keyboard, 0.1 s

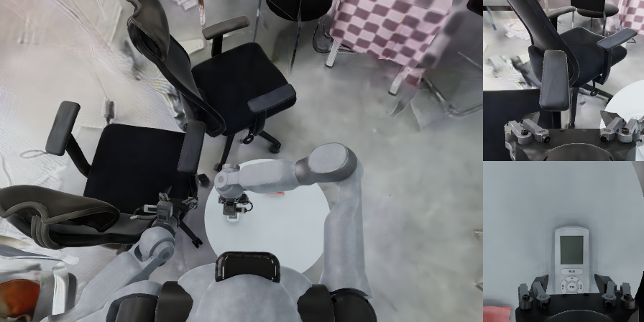R -25 1258 418, 1 100 10, -100 0 4, 69. L -203 1107 422, 11 60 80, 99 4 -16, 90. Camera 1279, 0 90 43, 100 0 0

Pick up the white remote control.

R> d1 f1 x1
